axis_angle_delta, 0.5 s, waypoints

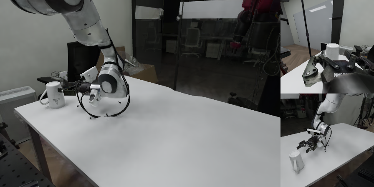R 479 325 115, -45 90 0, 90 45 0, 88. Camera 51 -462 432, 75 52 -40, 57 -82 1

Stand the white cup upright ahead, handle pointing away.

position: -2.6 5.7 -2.3; rotation: -0.04 0.08 -1.00 0.8; gripper: 8.8
